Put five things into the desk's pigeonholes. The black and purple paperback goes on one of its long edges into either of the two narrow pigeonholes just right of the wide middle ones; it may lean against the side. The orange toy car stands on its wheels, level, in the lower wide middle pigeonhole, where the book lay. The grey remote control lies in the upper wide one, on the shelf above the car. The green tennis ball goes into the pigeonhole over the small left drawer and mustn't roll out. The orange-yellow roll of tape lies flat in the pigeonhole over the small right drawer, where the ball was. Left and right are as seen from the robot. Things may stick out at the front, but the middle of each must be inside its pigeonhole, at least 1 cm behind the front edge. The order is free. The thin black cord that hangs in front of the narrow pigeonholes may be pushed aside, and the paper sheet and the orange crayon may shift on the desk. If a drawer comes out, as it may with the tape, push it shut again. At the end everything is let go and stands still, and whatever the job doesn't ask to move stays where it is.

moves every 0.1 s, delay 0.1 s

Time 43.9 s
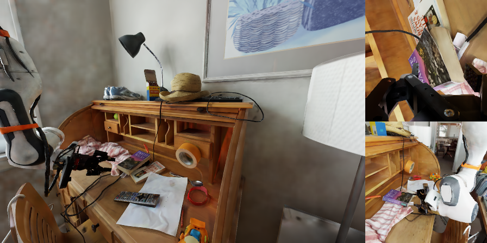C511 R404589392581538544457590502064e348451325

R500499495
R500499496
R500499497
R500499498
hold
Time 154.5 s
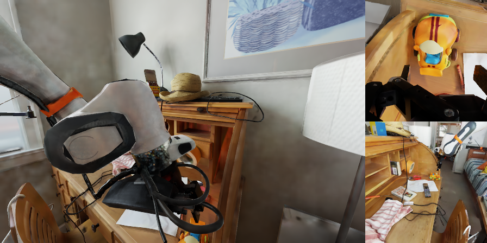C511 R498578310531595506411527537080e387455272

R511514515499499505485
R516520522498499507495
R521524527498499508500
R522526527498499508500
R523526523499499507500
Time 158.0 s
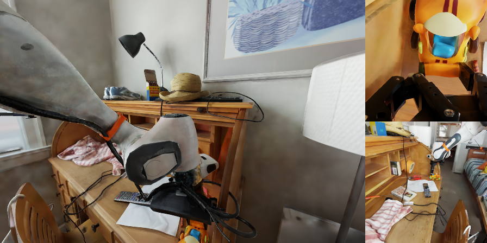C511 R510597321519598504408516536050e403476278

R499500501500500500460
R499500501500500500460
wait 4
R498499501500502500490
R497498501500504500490
R496498500500511500490
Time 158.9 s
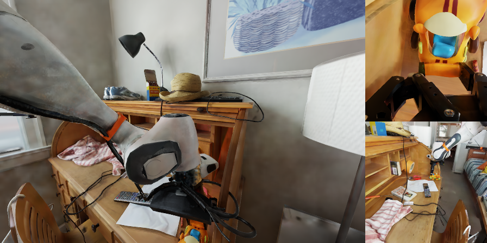C511 R510597321519598504408516536050e403476278

R496498499500517500490
R495498497499521500490
R495498497499522500490
R494498497499523500490
R493498496500524501490
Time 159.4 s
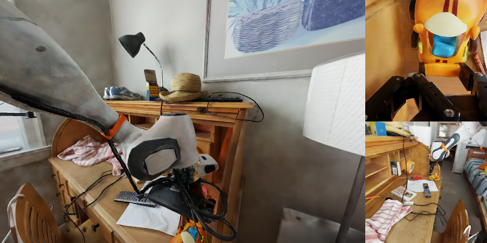C511 R509597322520598500418516555049e403475281

R493499496500520501490
R494500496500516501490
R495500497500510501490
R495500498501506501490
R495500498501503501490
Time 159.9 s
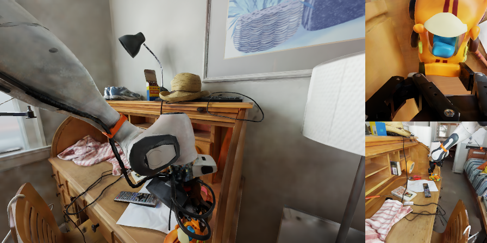C511 R509597322520598495431517571049e402474285

R495500498
R495500498
R495500498
R495500499
R495500499
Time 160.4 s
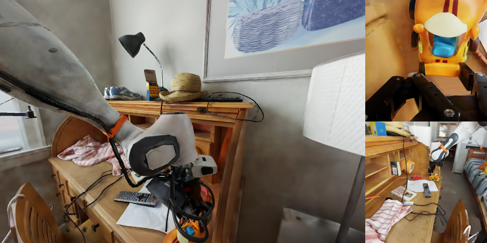C511 R509597321519598496433516572049e402474285

R496500500
R497500500
hold
hold
hold
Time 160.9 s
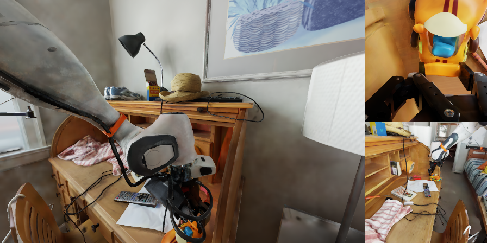C511 R507597321519598495433516572049e401474285

hold
hold
hold
R501500501500500500514
R501500501500500500513
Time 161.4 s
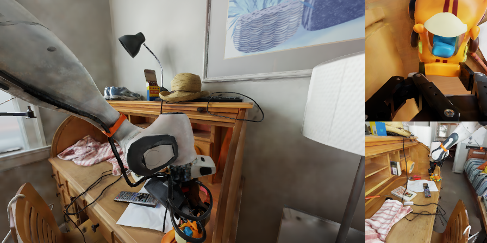C511 R507597321518598495433516572049e401473285

R501500500500500500513
R502500500500500500507
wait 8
R501500500
hold
R501500500
R500500500
R500499500
R496489501
R493479502
R487473498505500496525
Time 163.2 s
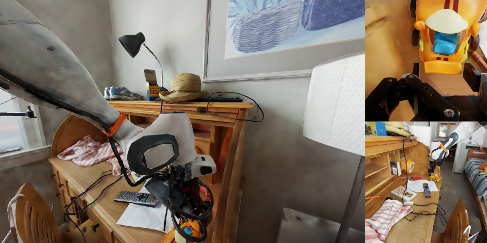C511 R508597321519598496433516572062e401473285

R481471493509499494525
R473476484515498489523
R467483476519498487513
R462490471521498485500
R459493471522498485500
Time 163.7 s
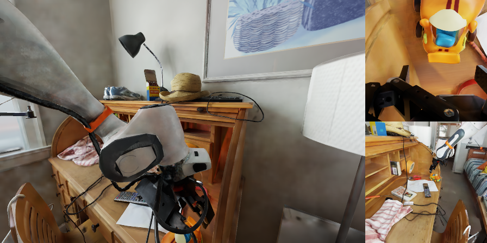C511 R507589319531595511433513573088e397466276

R458495474522498484500
R458496478522498484500
R462499483521498484500
R468502488519498485500
R475503494517497487500
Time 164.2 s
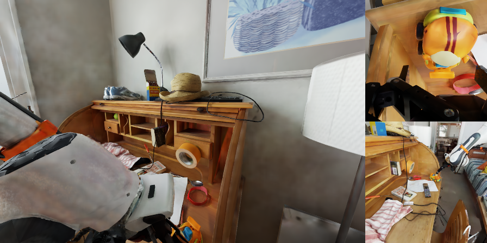C511 R495589307547581534434506575088e392465253

R483501502513498491500
R488498504512498492500
R491496506511498492500
R491495505510498492500
R490496503510498492500
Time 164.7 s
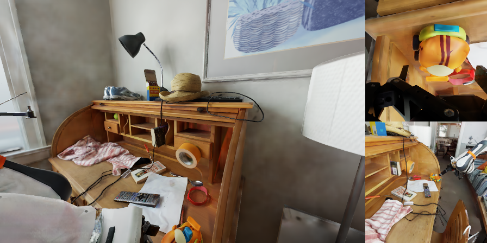C511 R490591304554571545434503575088e390474236

R490497502509498493500
R490496502509499493500
R490495502509499493500
R492494505507499494500
R494493506505499495500
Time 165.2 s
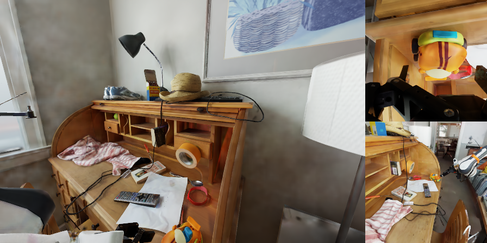C511 R488592302557564551433501574088e388481227

R496492507504499496500
R497490508503499497500
R497490508503499497500
R497490506503499497500
R496493504502499498500
